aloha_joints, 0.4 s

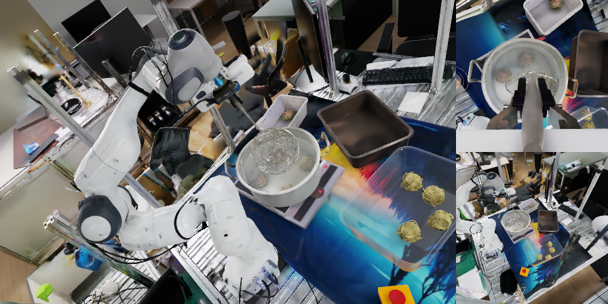R joints -29 -73 29 -142 45 90 150, 287 180 477, 32 21 -92, 87 -44 21, 12. Camera -93 -518 1006, 26 70 -66, 69 -62 -38
[-0.510, -1.271, 0.502, -2.483, 0.782, 1.567, 2.621, 0.15]

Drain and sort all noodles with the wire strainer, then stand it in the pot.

[-0.567, -1.311, 0.575, -2.512, 0.859, 1.553, 2.612, 0.00]
